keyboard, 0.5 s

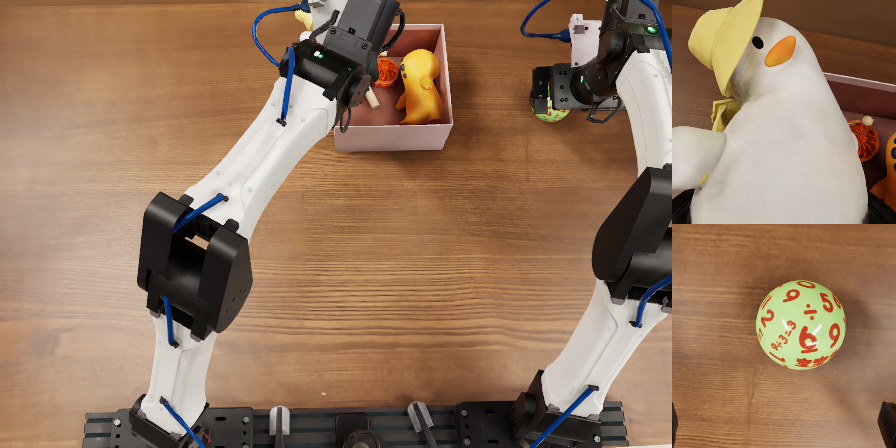R 362 781 457, 0 95 31, 100 -1 4, 94. L -3 703 484, -9 73 68, 98 -6 18, 64. Camera 893, 0 95 30, 100 0 0

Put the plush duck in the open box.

L> d29 r3 w8 e4 x41
